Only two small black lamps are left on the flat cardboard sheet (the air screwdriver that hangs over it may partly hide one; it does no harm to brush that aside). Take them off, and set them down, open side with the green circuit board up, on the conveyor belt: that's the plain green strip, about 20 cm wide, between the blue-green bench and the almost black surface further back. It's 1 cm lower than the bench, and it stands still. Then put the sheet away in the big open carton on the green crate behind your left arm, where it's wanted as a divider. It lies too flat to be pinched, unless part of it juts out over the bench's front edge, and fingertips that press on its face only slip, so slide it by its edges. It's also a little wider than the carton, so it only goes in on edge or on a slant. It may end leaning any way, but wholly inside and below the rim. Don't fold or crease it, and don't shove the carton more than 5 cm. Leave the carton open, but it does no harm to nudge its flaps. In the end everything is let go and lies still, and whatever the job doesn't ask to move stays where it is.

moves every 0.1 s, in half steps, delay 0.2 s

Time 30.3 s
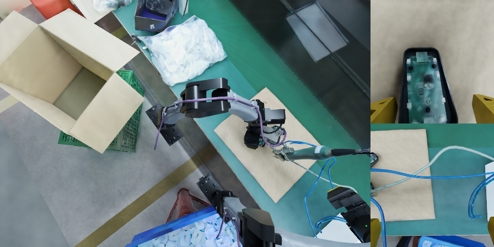C578 R620633217538588528560500420093 L583704272528587459452476416064

L511498508503492497500
L509498508503492500500
L509500508503492500500
L506500508503492500500
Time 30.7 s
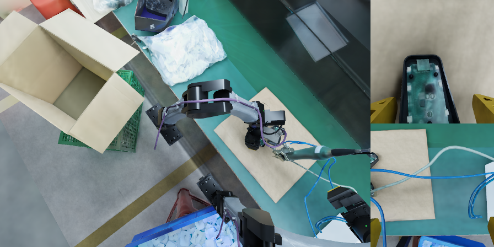C578 R620633217538588528560500420093 L584705271529586459451476416064

L506500508503492500500
L504500507503494500500
L503500506
L501500504
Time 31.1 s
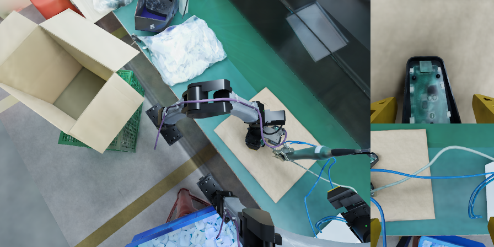C578 R620633217538588528560500420093 L585705272530586460453476415064

hold
L501498501501500499495
L500498500500500500495
L500498500500500500490
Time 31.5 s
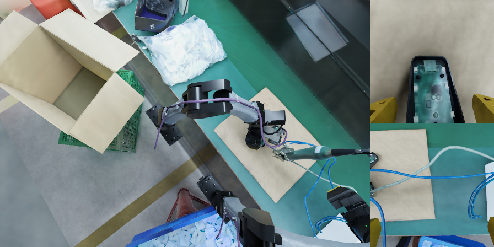C578 R620633217538588528560500420093 L585705272531587461455477414063

L500498500500500500490
L500498500500500500490
L500498500500500500490
L500498500500500500490
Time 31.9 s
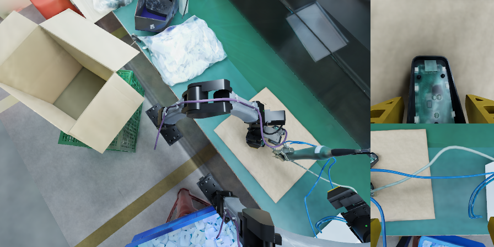C578 R620633217538588528560500420093 L585705272531587461455477414050

L500498500500500500490
L500498500500500500490
L500498500500500500495
L500498500500500500495
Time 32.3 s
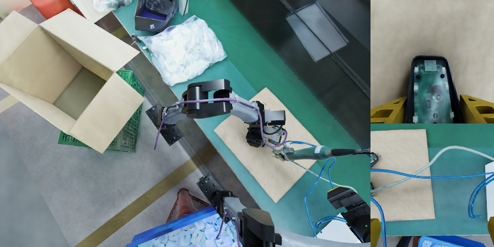C578 R620633217538588528560500420093 L585705272531587461455477414041

L500498500500502500495
L500498500500502500505
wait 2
L500488500
L501478501
L503444508
L506412514
